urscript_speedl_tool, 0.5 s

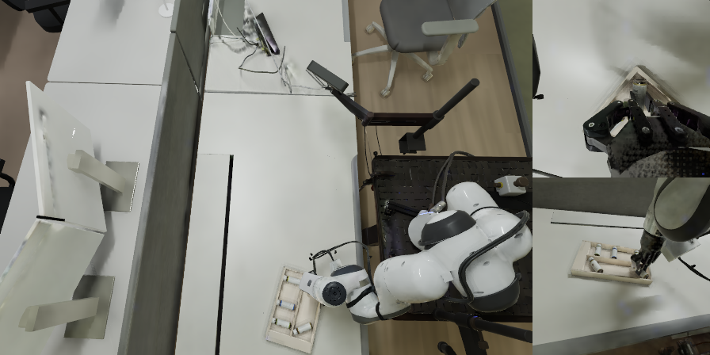R 202 1293 -57, 0 100 2, 38 1 -93, 23. Camera 1325, 0 95 30, 100 0 0

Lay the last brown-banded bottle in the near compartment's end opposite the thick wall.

speedl(in_tool([0.000, -0.001, 0.000, -0.01, -0.01, -0.01]), a=5)
rq_move(255)
